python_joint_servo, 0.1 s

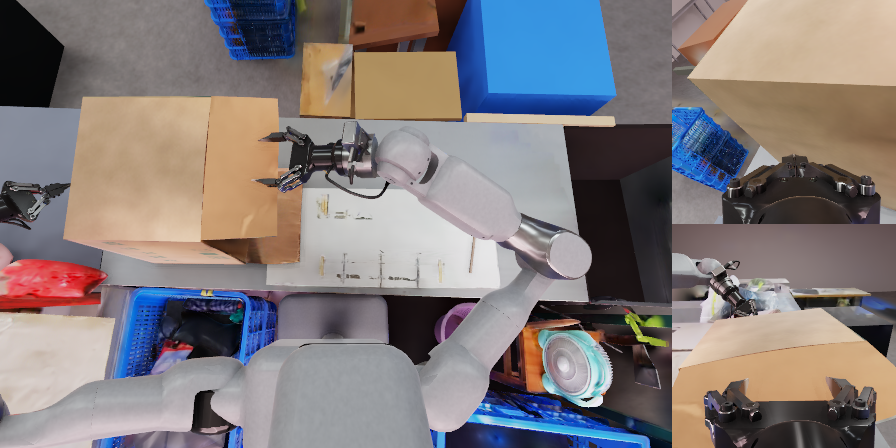R joints 33 47 -42 103 88 -34 -26, 451 138 418, 11 95 -29, 99 -11 1, 86. L joints 59 26 -2 -58 -84 -34 78, 442 599 311, 60 -53 -59, -80 -41 -45, 0. Camera 154 -24 1081, 24 1 -97, -1 -100 -1
right.servo_j([0.568, 0.824, -0.738, 1.796, 1.533, -0.589, -0.450])
right.gripper.move(0.086)
left.servo_j([1.033, 0.445, -0.030, -1.017, -1.464, -0.587, 1.357])
left.gripper.move(0.000)

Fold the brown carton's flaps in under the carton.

right.servo_j([0.484, 0.807, -0.782, 1.823, 1.468, -0.479, -0.456])
right.gripper.move(0.087)
left.servo_j([1.066, 0.418, -0.051, -1.054, -1.420, -0.620, 1.282])
